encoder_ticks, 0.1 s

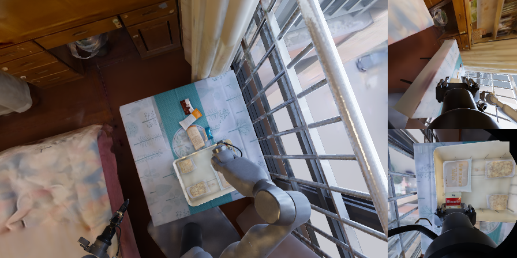R joints -92 -46 13 114 -27 22 -21, 317 -459 61, 3 -16 -99, 29 95 -14, 57. L joints 32 -20 22 -120 -151 21 -15, 416 48 156, 38 -82 -43, 18 -39 90, 46. Camera 413 -333 1361, 7 -6 -100, -62 -79 1
996,1523,2192,3344,1739,2298,1810,57,2407,1825,2298,686,330,2282,1878,46

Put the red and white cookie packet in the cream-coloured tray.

991,1526,2195,3342,1737,2295,1810,53,2407,1825,2298,686,330,2282,1878,46
